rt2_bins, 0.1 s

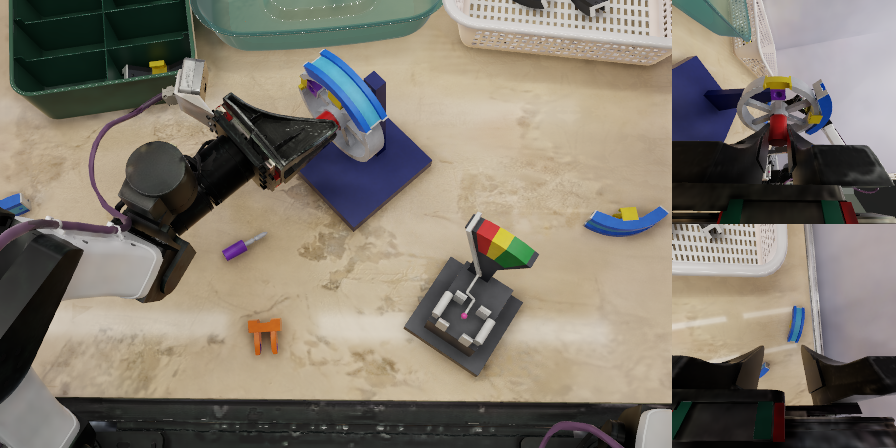R 385 -438 130, 60 -23 -77, -14 -97 18, 62. L 352 25 160, 68 -74 1, -12 -10 99, 24. Camera -2 -2 848, 33 1 -94, 1 -100 -1

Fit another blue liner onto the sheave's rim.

0 128 120 122 127 129 122 71 128 128 128 128 128 128 228
